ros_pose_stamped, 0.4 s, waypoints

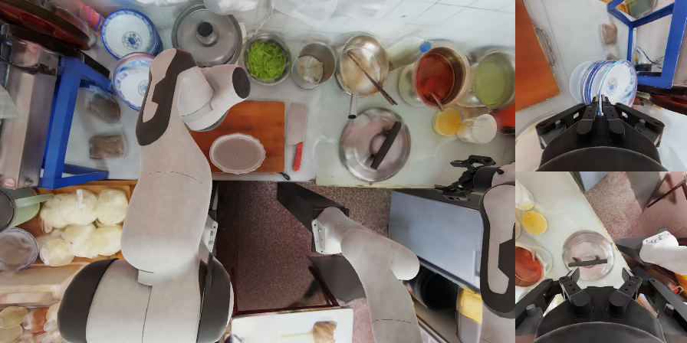R 255 -508 350, -1 0 -100, -82 57 1, 85. L 510 360 190, 11 65 -75, 16 74 66, 4. Camera 318 185 969, -9 -14 -99, 2 -99 14
right_pose: {position: {x: 0.2549, y: -0.5079, z: 0.3500}, orientation: {x: 0.462, y: -0.887, z: -0.002, w: 0.003}}
right_gripper: {position: 0.0849}
left_pose: {position: {x: 0.5098, y: 0.3604, z: 0.1904}, orientation: {x: 0.093, y: 0.931, z: 0.351, w: 0.026}}
left_gripper: {position: 0.0044}

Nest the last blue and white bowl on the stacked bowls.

right_pose: {position: {x: 0.2547, y: -0.5081, z: 0.3500}, orientation: {x: 0.462, y: -0.887, z: -0.002, w: 0.004}}
left_pose: {position: {x: 0.5150, y: 0.3621, z: 0.1810}, orientation: {x: 0.084, y: 0.932, z: 0.353, w: 0.031}}
left_gripper: {position: 0.0018}
